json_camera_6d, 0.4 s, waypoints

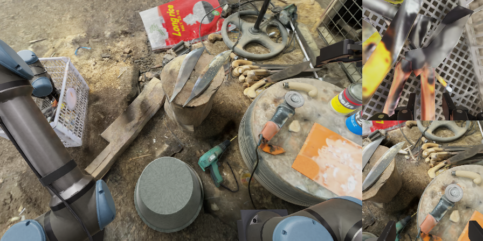R 351 -131 444, -1 -5 100, 100 1 1, 87. L -692 -119 1082, -20 46 86, -97 -23 -9, 35. Camera 982, 1 -44 -90
{"right": {"position": [0.351, -0.131, 0.444], "rotation": [0.012, -0.999, -0.050, 1.000, 0.012, 0.011], "gripper": 0.087}, "left": {"position": [-0.692, -0.119, 1.082], "rotation": [-0.160, 0.855, -0.494, -0.968, -0.235, -0.093], "gripper": 0.035}}

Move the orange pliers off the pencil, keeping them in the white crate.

{"right": {"position": [0.351, -0.131, 0.444], "rotation": [0.012, -0.999, -0.050, 1.000, 0.012, 0.011], "gripper": 0.088}, "left": {"position": [-0.695, -0.108, 1.102], "rotation": [-0.159, 0.857, -0.491, -0.968, -0.233, -0.094], "gripper": 0.034}}
